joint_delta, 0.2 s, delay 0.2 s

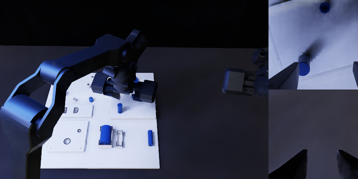R joints -8 67 57 -36 1 1, 332 -301 212, 69 -11 -71, -16 -99 0, 28. L joints -30 115 93 -56 -2 -16, 377 40 88, 19 -8 -98, -23 -97 3, 49. Camera -117 2 705, 65 2 -76, 2 -100 0

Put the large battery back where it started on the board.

R500500500500500500501 L513361284478509373499
